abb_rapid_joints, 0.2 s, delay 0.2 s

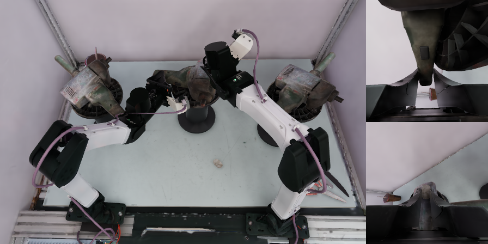R joints 33 98 91 -18 38 44, 455 -87 306, 93 -8 -35, -24 -86 -46, 24. L joints -32 92 44 43 -2 81, 431 99 238, 89 -46 -6, -13 -12 -98, 39. Camera -192 -49 967, 52 8 -85, 8 -100 -4
T_ROB_R: MoveAbsJ [33.2,98.4,91.2,-18.0,37.5,44.1], vmax, fine, tool0;
T_ROB_R: g_MoveTo 24.1;
T_ROB_L: MoveAbsJ [-31.8,92.0,44.4,43.4,-1.9,81.3], vmax, fine, tool0;
T_ROB_L: g_MoveTo 39.2;

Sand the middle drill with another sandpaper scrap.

T_ROB_R: MoveAbsJ [33.7,98.5,90.9,-20.1,36.1,44.4], vmax, fine, tool0;
T_ROB_R: g_MoveTo 0.0;
T_ROB_L: g_MoveTo 0.0;
